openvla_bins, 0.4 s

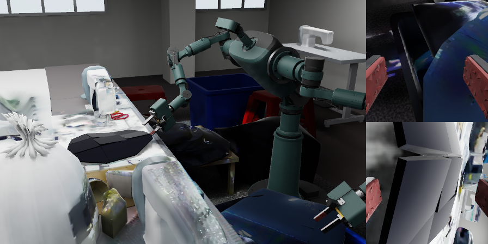R -167 33 1800, -66 61 -43, -32 -75 -58, 64. L 447 326 1215, -74 64 19, -6 -34 94, 51. Camera 712, 0 -94 -34

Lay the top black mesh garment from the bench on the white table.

163 105 154 128 128 128 192 128 128 128 128 128 128 152
